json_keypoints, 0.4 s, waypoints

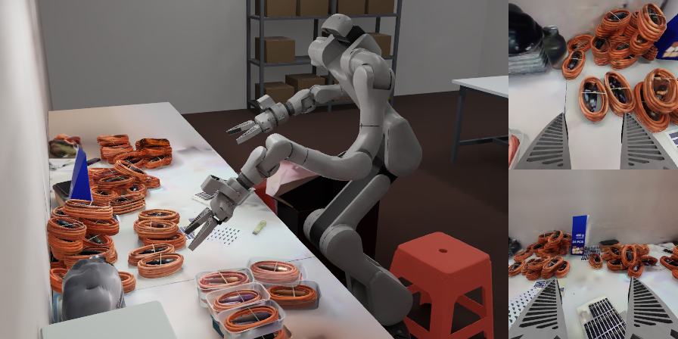R 335 -259 264, 93 0 -38, -1 -100 -1, 119. L 642 247 103, 70 -9 -71, -11 -99 1, 97. Camera 965 1756 893, -31 -89 -34, -94 33 0
{"right": {"points": [224.3, -258.3, 309.4, 336.0, -189.2, 264.8, 334.9, -328.3, 263.5]}, "left": {"points": [558.5, 256.9, 188.5, 635.5, 188.3, 103.6, 648.6, 305.0, 102.4]}}

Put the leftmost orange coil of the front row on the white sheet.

{"right": {"points": [224.3, -258.3, 309.4, 336.0, -189.4, 264.8, 334.9, -328.2, 263.5]}, "left": {"points": [577.6, 260.6, 187.9, 653.5, 193.2, 101.1, 667.0, 309.7, 101.6]}}
